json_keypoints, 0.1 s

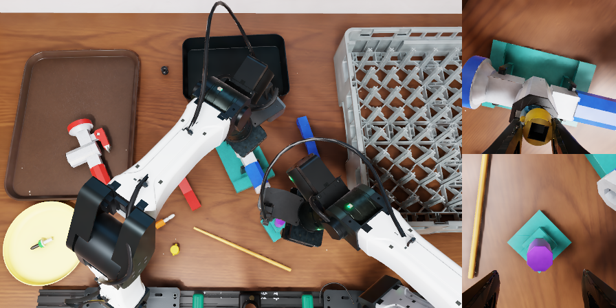R 170 -76 99, 7 32 -94, 97 -22 0, 56. L 336 15 142, 17 -19 -97, -77 -63 -1, 19. Camera 29 38 898, 34 1 -94, 1 -100 0
{"right": {"points": [160.9, -114.4, 212.6, 133.0, -67.2, 99.4, 206.7, -84.1, 99.5]}, "left": {"points": [316.4, 37.6, 258.2, 321.1, 2.7, 141.9, 351.3, 27.5, 142.2]}}

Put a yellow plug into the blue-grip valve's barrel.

{"right": {"points": [160.9, -114.4, 212.8, 132.8, -67.0, 99.6, 207.0, -84.2, 99.6]}, "left": {"points": [319.9, 42.4, 255.2, 327.4, 9.9, 138.8, 352.3, 30.7, 139.1]}}
